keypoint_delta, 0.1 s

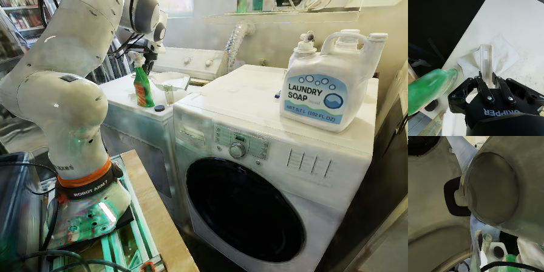R -357 329 1123, -43 90 4, 10 0 100, 31. Camera 429, -4 56 83, 100 7 0

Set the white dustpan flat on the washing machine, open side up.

R517454500504501532498501470
